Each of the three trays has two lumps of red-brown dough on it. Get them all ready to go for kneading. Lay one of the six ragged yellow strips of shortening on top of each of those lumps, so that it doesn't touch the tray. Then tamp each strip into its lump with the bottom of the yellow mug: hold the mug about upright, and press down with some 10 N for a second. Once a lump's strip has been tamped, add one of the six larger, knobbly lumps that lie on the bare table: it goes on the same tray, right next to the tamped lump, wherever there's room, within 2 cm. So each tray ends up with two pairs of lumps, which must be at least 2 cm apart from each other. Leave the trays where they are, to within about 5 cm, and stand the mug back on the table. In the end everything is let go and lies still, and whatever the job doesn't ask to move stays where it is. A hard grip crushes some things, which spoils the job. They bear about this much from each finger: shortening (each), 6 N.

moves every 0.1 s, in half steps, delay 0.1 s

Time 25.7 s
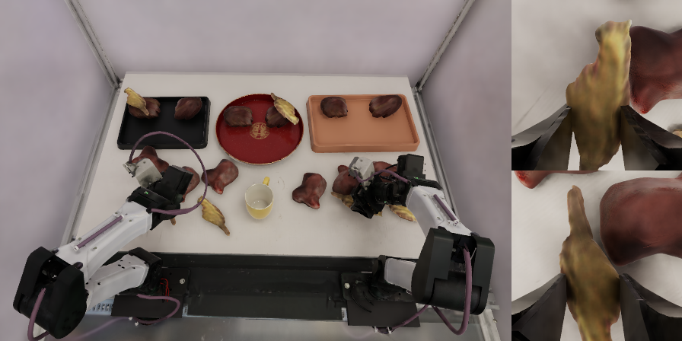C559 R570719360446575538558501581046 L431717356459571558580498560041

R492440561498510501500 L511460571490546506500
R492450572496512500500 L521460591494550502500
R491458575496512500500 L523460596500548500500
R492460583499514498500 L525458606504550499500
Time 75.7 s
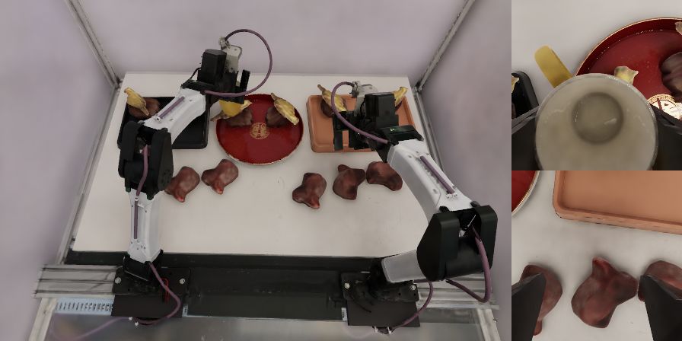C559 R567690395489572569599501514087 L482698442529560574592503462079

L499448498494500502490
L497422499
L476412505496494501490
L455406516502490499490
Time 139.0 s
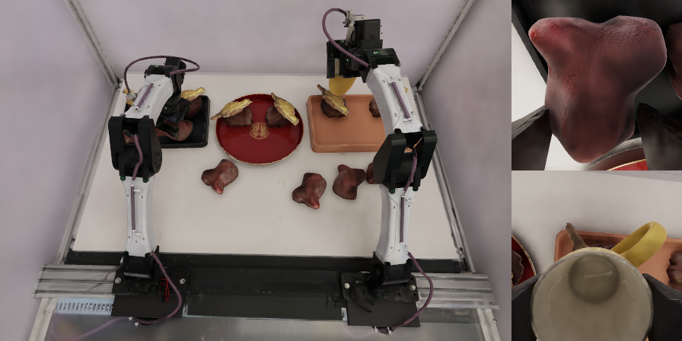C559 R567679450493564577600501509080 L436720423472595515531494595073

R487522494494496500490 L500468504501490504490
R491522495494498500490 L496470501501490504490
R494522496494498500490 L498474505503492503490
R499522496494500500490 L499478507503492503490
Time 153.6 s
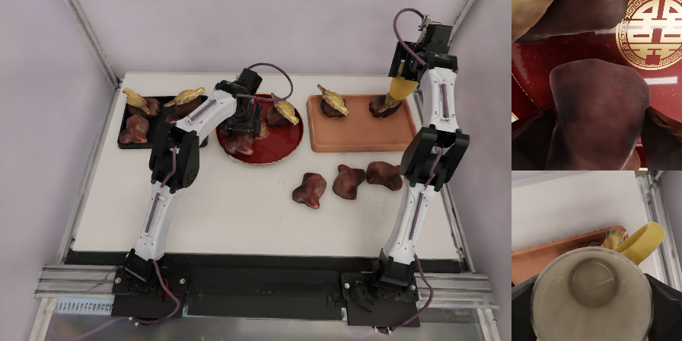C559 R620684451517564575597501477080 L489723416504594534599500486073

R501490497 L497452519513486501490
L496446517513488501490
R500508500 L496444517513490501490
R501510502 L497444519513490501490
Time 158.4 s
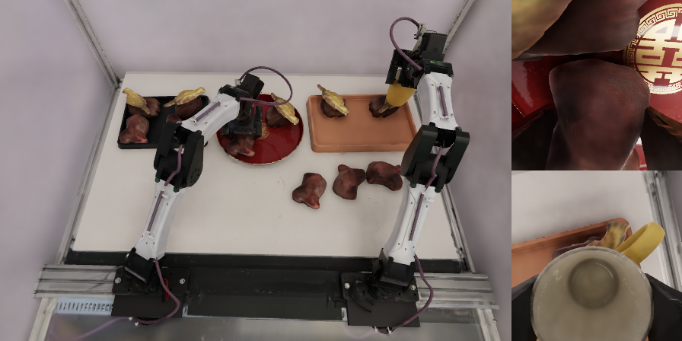C559 R620691450517566573597501476080 L489729417500594534600502493072

R495546493490498502490 L495510509502498499514
R491574478481498506490 L495510509502498499509
R491574478481498506490 L495510509502498499508
R488598466471500507490 L494508502
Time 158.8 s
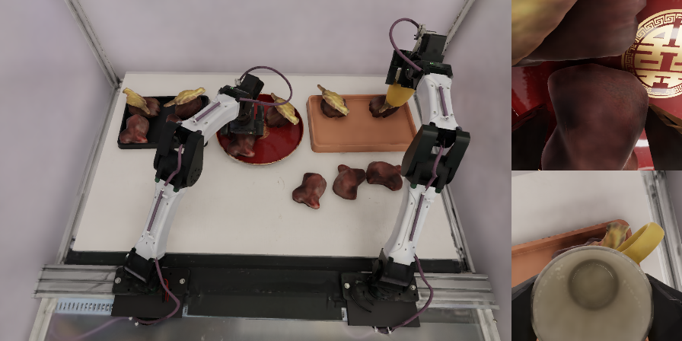C559 R620692451517565574597501476080 L489729418501593536600501493082

R488626453461500509490 L494506496
R487628451459500510490 L496508491494500502500
R485626452461498509490 L496490491494500502500
R485626452461498509490 L496474489494500502500
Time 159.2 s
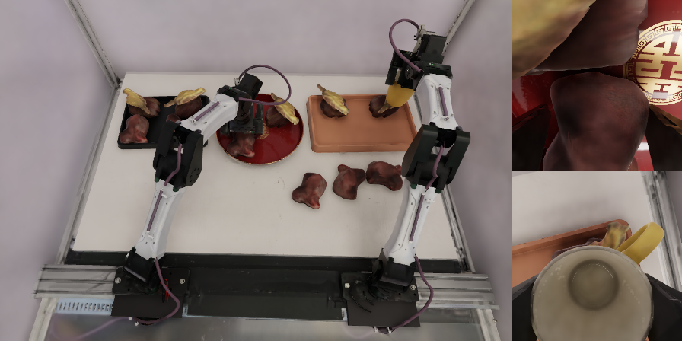C559 R620692451517565574597501476080 L489729420502593537600501494081

R485626452461498509490 L496442491
R485624452461500509490 L497414493
R487624451461500509490 L498420494
R485624452461500509490 L488422477497498503505
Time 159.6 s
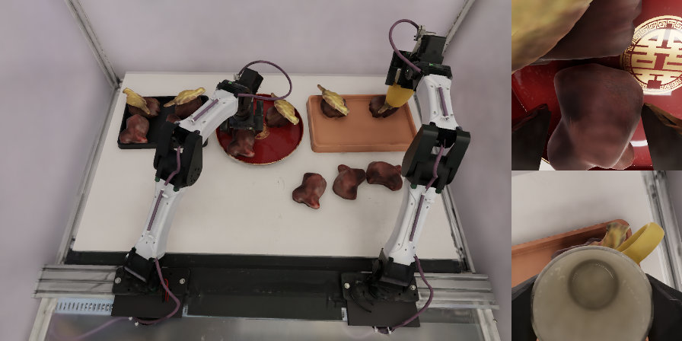C559 R620692451517565574597501476080 L489723420502593537600500494081

R485624452459498510490 L478430455495500504505
R485624452459498510490 L475424448495500504500
R485624452459498510490 L471404438
R485622452461500509490 L470388435
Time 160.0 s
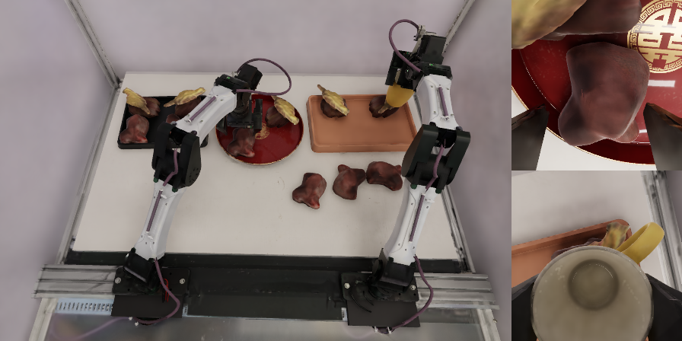C559 R620692451517565574597501476080 L487719416500595533600503494085

R485624452461500509490 L469394433506500498500
R483652440451500513490 L476414445506500498500
R483652440451498513490 L487442467
R483650440451498513490 L493468477
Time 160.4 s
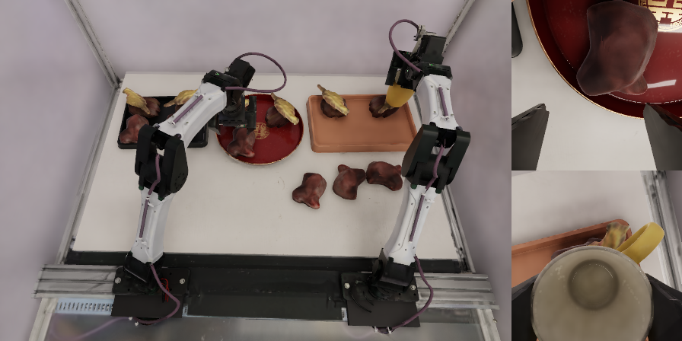C559 R620692451517565574597501476080 L483707408501594534600502494085

R483650440451498511490 L497480486
R483650440451500511490 L497478488
R483650440451500511490 L498476490
R483650440451500513490 L499476492
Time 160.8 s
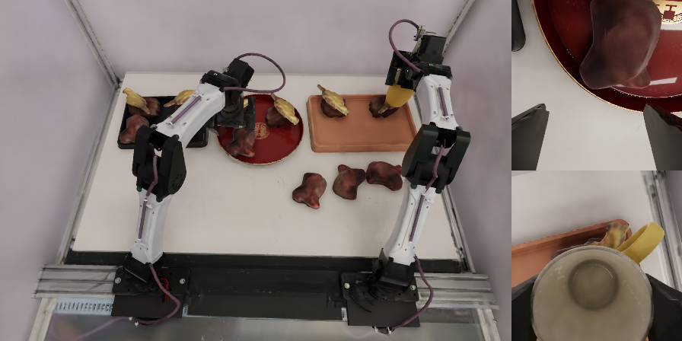C559 R620692451517565574597501476080 L482706406500594533600502494085

R483650440451498513490 L499480496
R483650440451498513490 L499488498
R483650440451498511490
R483650440451500511490 L501506502
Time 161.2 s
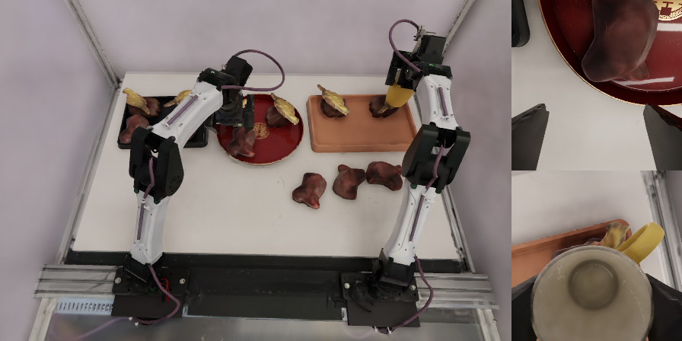C559 R620692451517565574597501476080 L482703406501594535600501494085

R483650440451500511490 L501506502
R483650440451500513490 L499506503
R483650440451498513490 L499506503
R500500500500500500490 L500500500
hold
R499506498
R499508498
R499510498
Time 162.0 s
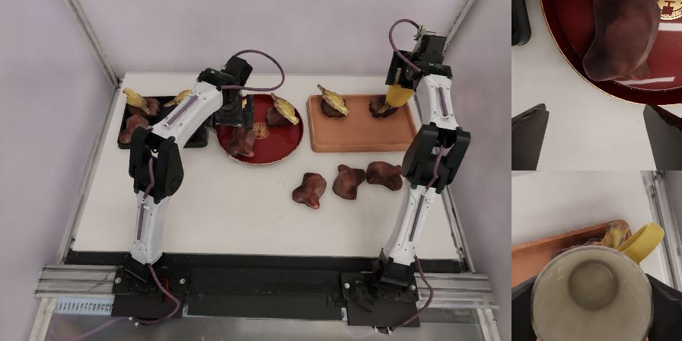C559 R620692451518564574597501476080 L481703405500594535600502495085

R499510498
R499492496 L494498500502500499500
R498472494 L485494500504500499500
R496442491 L471492497506498500500
R496418489500500500490 L459484495510498498500
R496414491 L458474502514498497500
R497418493506500500490 L438464507520498496500
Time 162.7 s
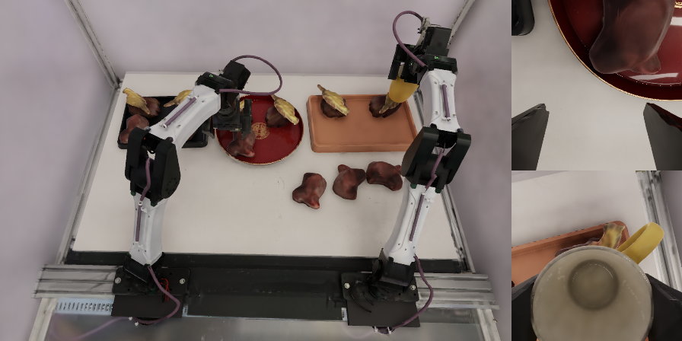C559 R620683450518564575597501476080 L478704402499594533600503495085

R497428493506500500490 L424462509523498497500
R478452478502496499490 L411466503523498499500
R459464467498494501490 L408464507526498500500
R460478469496494500490 L436472513523502499500
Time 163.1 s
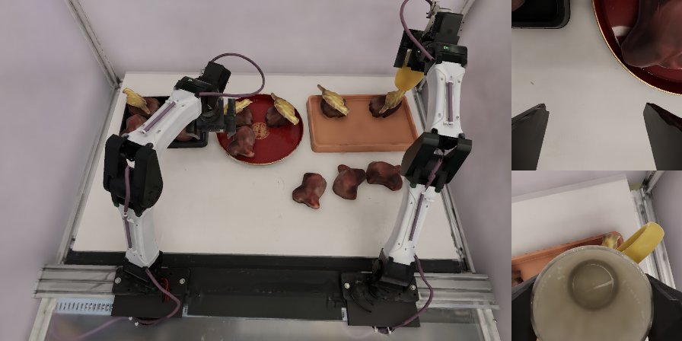C559 R619673449518561577597501476080 L467701400498592539600502500085

R440464457496492501490 L448476514522504500500
R429442451502490499490 L454482514520504501500
R421440437500490500490 L445486509516504502500
R436438448504492499490 L452484509515502500500
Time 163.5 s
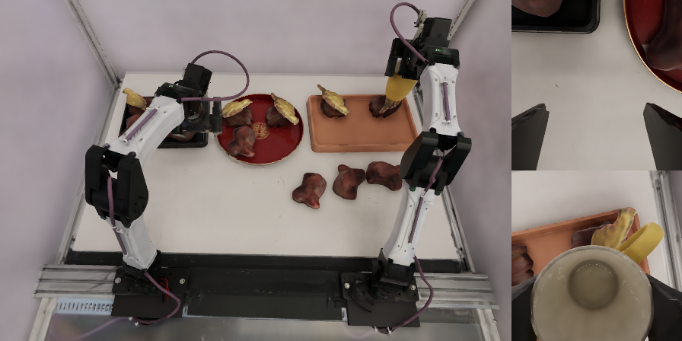C559 R611677443514568572598501481080 L458698399498589545600502501085

R438446452506492498490 L452480510517502500500
R439464449504494499490 L452480509517504500500
R431480441502494499490 L446482504515504500500
R442472457506494500490 L455484507515504500500
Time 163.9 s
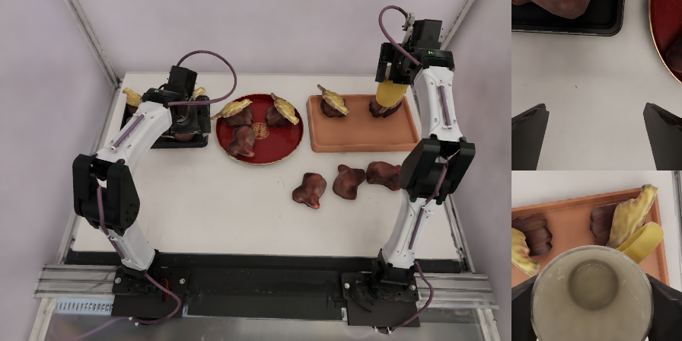C559 R603674436510570571599500485080 L451696399496587549600503503085

R438462464511494500490 L458484508514504499500
R439458466515494500490 L459486506514506499500
R433466456515494500490 L450486505516506498500
R442468463513496501490 L459488506514506499500
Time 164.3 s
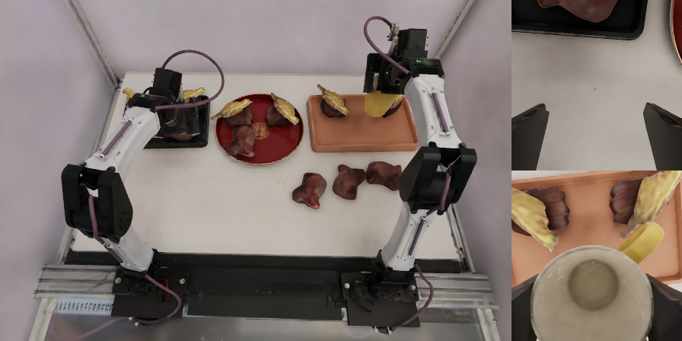C559 R593677428507572569600500490080 L444695398494585553600503505085

R441468465513496501490 L460484507516506498500
R440470468513496501490 L461484509516508498500
R434480458511496500490 L450488505516506498500
R445480464509496501490 L459490506514506499500
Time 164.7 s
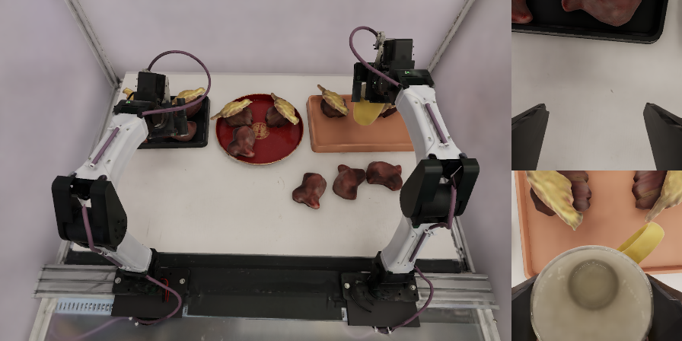C559 R583677421503572569600500495080 L436693397494582556600503507085

R443478465512496502490 L462488509515508500500
R443480465512498502490 L467490509517508500500
R437488456509498501490 L458492508517508500500
R445484466509498501490 L464492508514506499500
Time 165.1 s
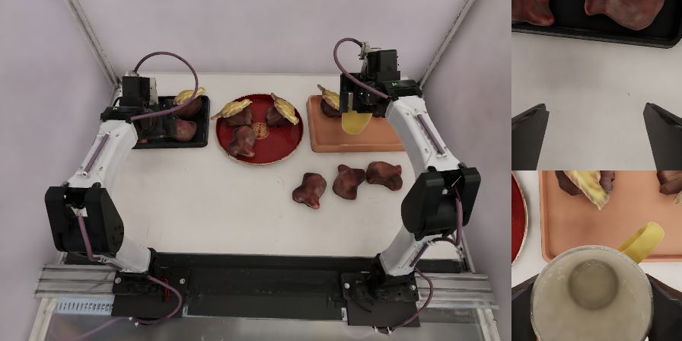C559 R571679413500573568600500501080 L427692395492580560600503509085

R444486467510498503490 L470490512514508499500
R447488465510500503490 L477494513514510499500
R439494455507498501490 L476500510513510499500
R447490465507498501490 L480498508513508499500
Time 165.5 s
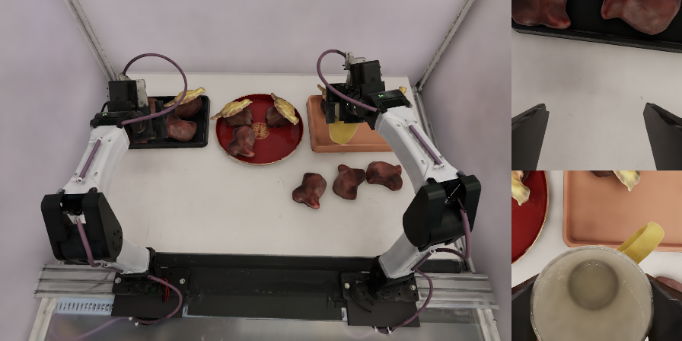C559 R561681406497573568600500505080 L422692395491578562599503511085

R447490463508498503490 L486496512513508499500
R448494463508500503490 L493498514513510499500
R442500452507500501490 L493502514513508499500
R448496463507500501490 L494502511511508500500
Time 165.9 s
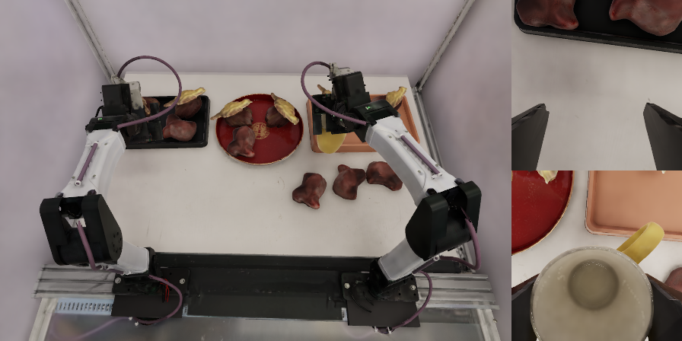C559 R552683399493574567599500510080 L419693394491577564599502511085

R449496464508500503490 L496498512511508500500
R449498464508500503490 L499492513511508500500
R444504456507500501490 L500492515511508500500
R451498464505500502490 L499494513509508501500
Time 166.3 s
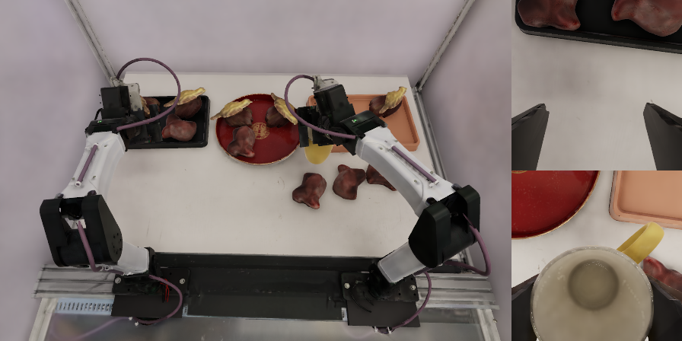C559 R542685392490574566599500515080 L418694394491576565599503511085

R452500465505500502490 L500496511508508499500
R454502465505502502490 L500496511506506500500
R445510455505502502490 L501496508504504500500
R453506463 L502496506
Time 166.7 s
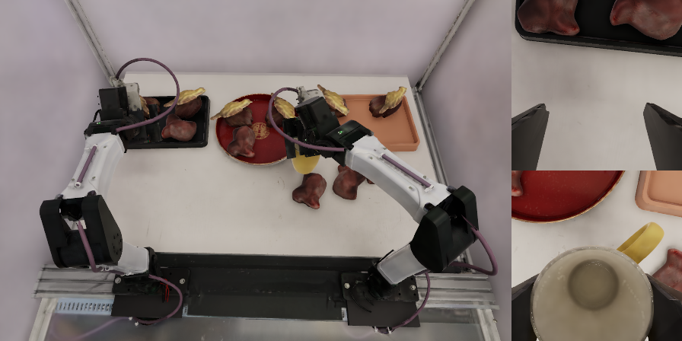C559 R532688385487575565598500520080 L418694395493574567600502508085

R452506465505502502490
R452506467507502501490
R443514460507500501490
R454516467
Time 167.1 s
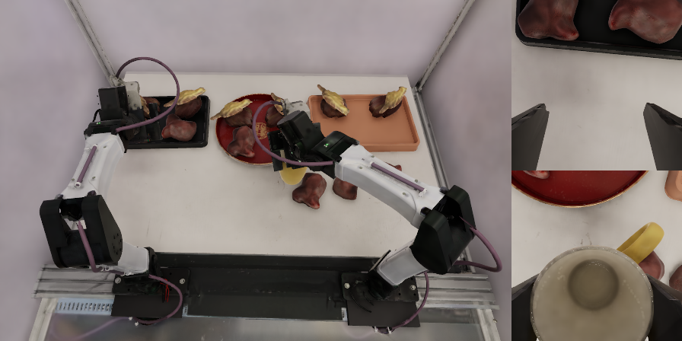C559 R523690378483575564597501524080 L418693396493573568600502507085

R455522468503502501490
R454528471502504499490
R442536463501502497490
R451538468
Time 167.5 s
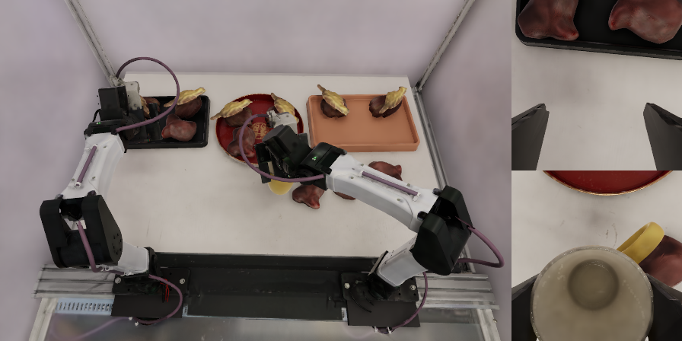C559 R514692371479574564596503529080 L418693396493573568600502507085

R459540473501502497490
R470534484503504497490
R473532485503504497490
R473532485
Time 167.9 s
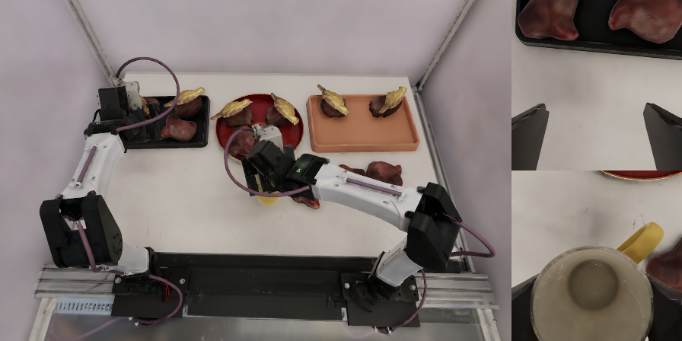C559 R506697365477575561595503532080 L418693396493573568600502507085

R478530487
R487522494503506497490
R493522499505506496490
R496524501505506496490
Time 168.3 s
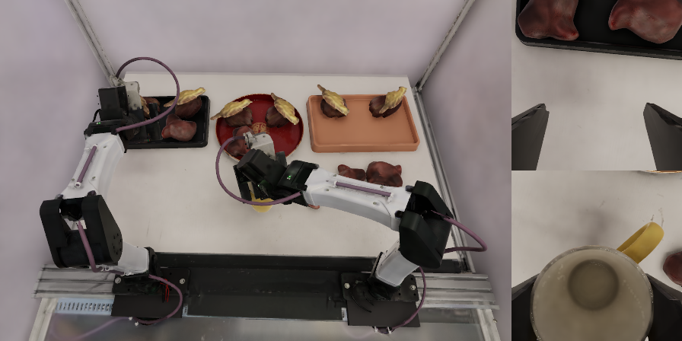C559 R502699362475576560594504534080 L418693396493573568600502507085

R497528499505504496490
R496530500502504495490
R495530498502504495490
R496526500503504497490
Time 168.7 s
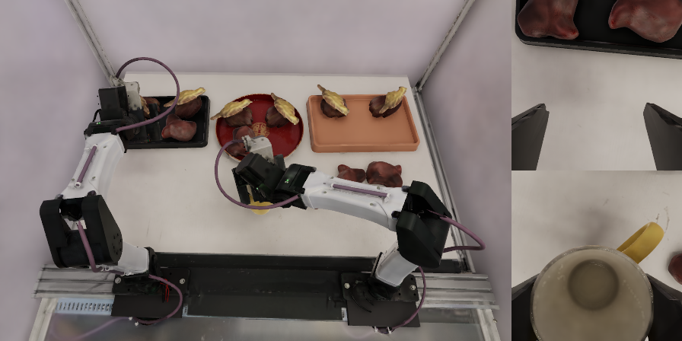C559 R501702361475576560594504534080 L418693396493574567600502507085

R498520501505504496490
R501516502505504496490
R501510504505506496490
R504510505505506496490
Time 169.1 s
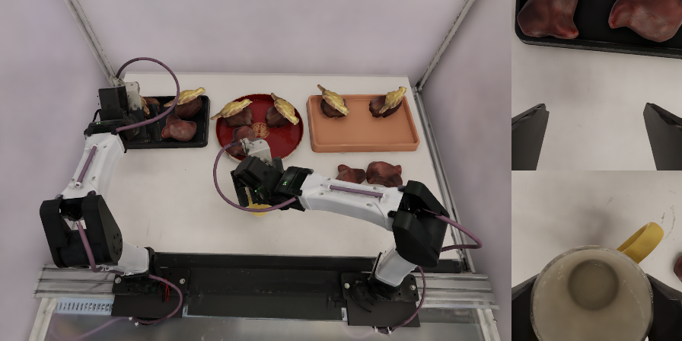C559 R500703361474576560594504535080 L418693396493574567600502507085

R506512504504506494490
R506512504502506495490
R506512504502504495490
R505508502
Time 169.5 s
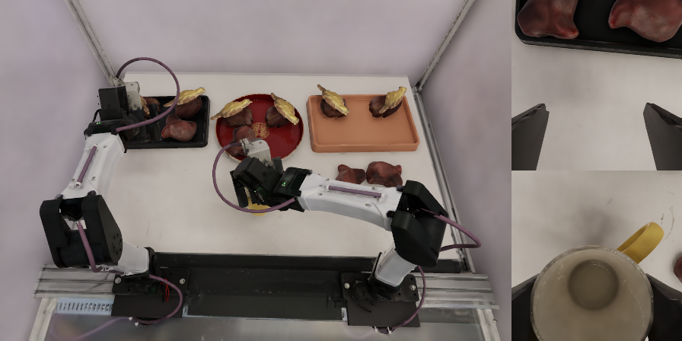C559 R500704361475575561594503534080 L418693396493574567600502507085

R503504503
hold
hold
hold
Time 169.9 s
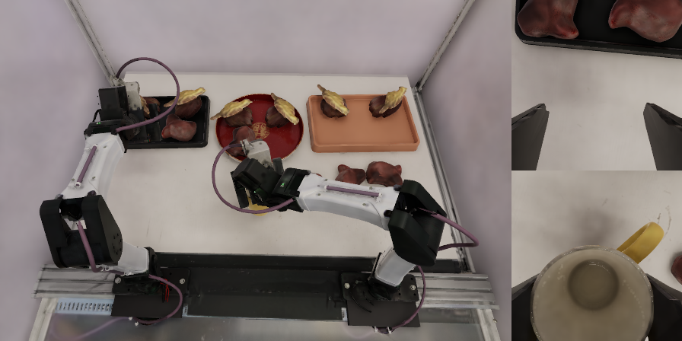C559 R501705362477575562595502533080 L418693396493574567600502507085

hold
R500502500503500501490
R498504501505500502490
R498506501507500501490
R497506499508500503490
R496502501510500504490
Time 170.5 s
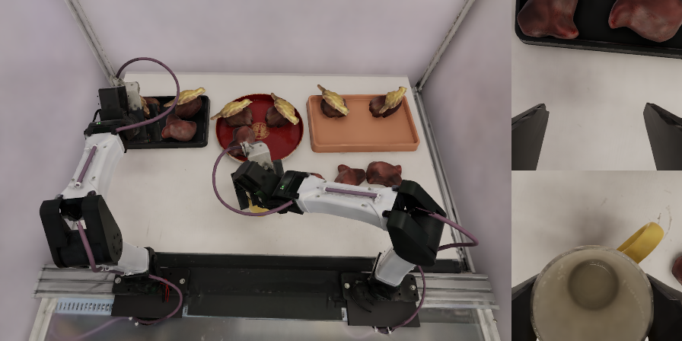C559 R501706361478574563595501532080 L418693396493574567600502507085

R497500503510500504490
R496496506513500506490
R494492507514500507490
R494492507514500507490
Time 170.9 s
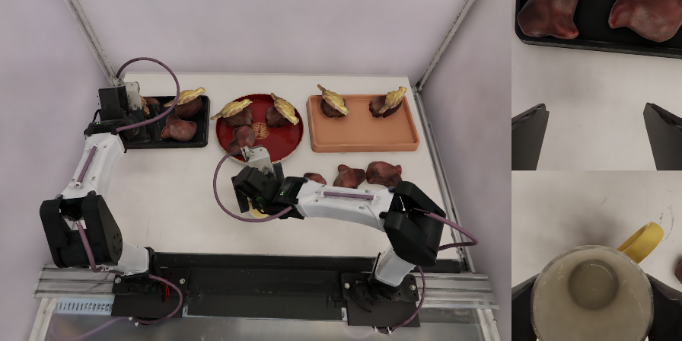C559 R501709361477572566595500532080 L418693396493574567600502507085

R496490506514500507490
R494490507514500507490
R494490507513500506490
R494494507511500506490
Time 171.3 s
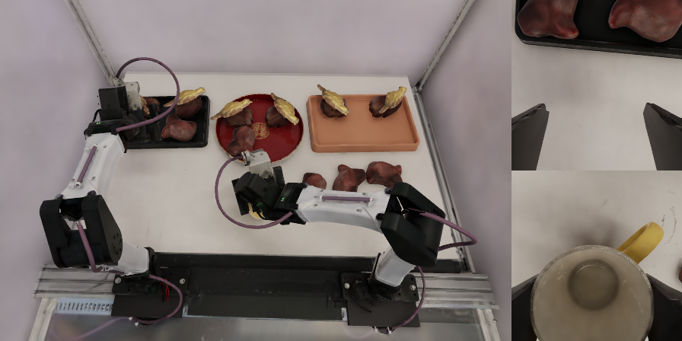C559 R501711361477569568595500532080 L418693396493574567600502507085

R494498507509500505490
R496506506506500504490
R498510505
R498508505
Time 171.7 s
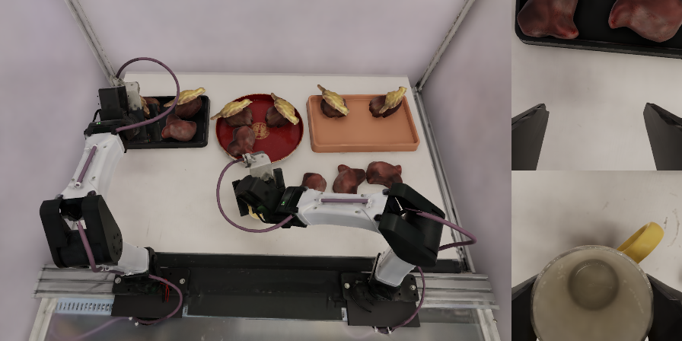C559 R501712361476567570595501532080 L418693396493574567600502507085

R497504503
R497500503
R499496503
R499498503502498499514
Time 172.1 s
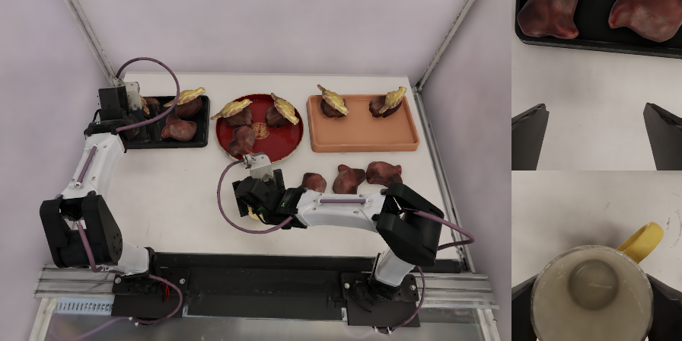C559 R500713361475566571595502532080 L418693396493574567600502507085

R501500502502498499508
R501500502502498499508
R504504499
R510496487498498494500
